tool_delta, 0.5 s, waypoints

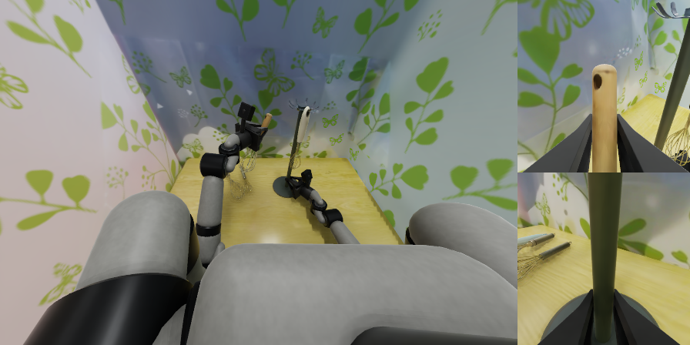R 143 528 475, -63 6 77, 78 -1 63, 18. L 14 269 490, 65 6 76, 76 6 -65, 23. Base. Camera 592, 0 71 70, 100 0 0

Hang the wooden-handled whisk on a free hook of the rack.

R500500499501500500482 L575529490475526523477 B500500500
